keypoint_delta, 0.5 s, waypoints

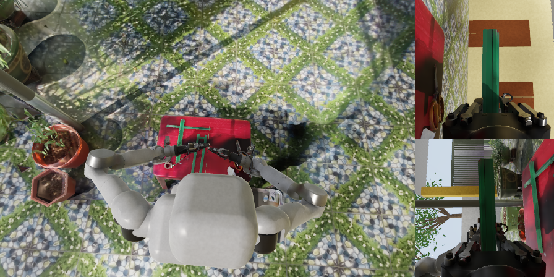R 22 1201 331, -94 0 34, 0 100 1, 26. L 9 1201 352, 98 0 18, 0 -100 1, 26. Camera 1378, 1 95 31, 100 -1 0

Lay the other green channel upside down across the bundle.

R500498500500508500500495500 L499497501500529500500477500
